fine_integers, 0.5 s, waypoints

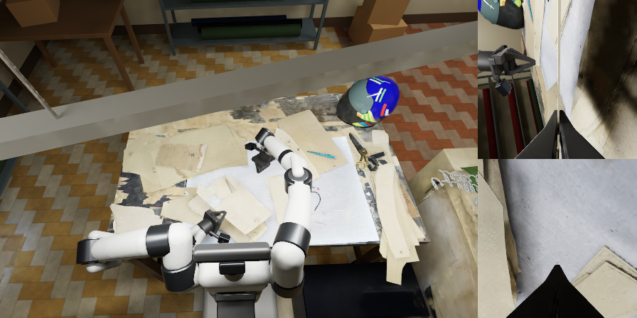R 487 -118 92, -22 26 -94, 60 -72 -34, 0. L 269 46 124, 65 -65 -38, -28 27 -92, 2. Camera -160 -24 1204, 54 0 -84, -4 -100 -2
48675,-11825,9165,-26402,-9577,1707,0,26920,4646,12416,-8927,21339,-14273,168

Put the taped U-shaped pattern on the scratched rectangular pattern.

48664,-11812,9166,-26397,-9569,1710,0,26745,4588,12533,-8888,21412,-14344,0
